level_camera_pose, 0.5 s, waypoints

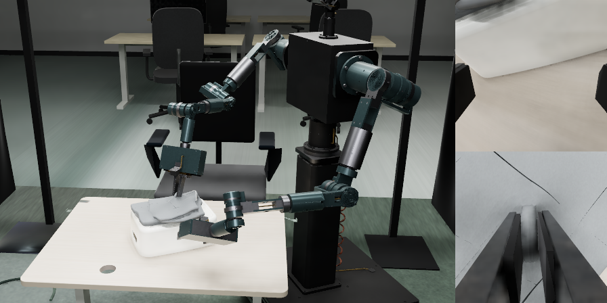R -171 756 1662, -16 91 -38, -89 3 45, 9. L -106 815 1457, -45 54 71, 89 34 31, 80. Camera 909, 0 34 94, 100 0 0
R457689665484591462411503545009 L473704614455554571589534531080

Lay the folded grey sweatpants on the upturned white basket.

R457692666486592463411505545000
